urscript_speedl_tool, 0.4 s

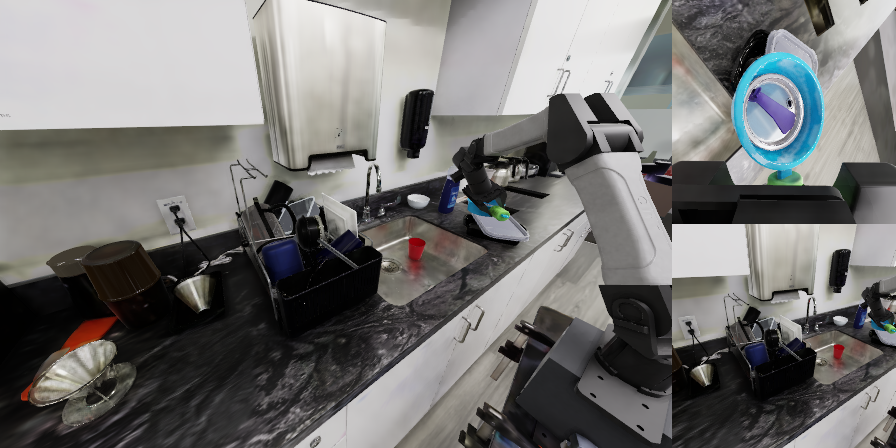R 538 299 648, 63 73 25, 77 -64 -8, 34. Camera 620, -1 47 88, 100 1 0

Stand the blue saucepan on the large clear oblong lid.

speedl(in_tool([0.027, 0.071, 0.085, 0.00, 0.00, 0.00]), a=5)
rq_move(255)
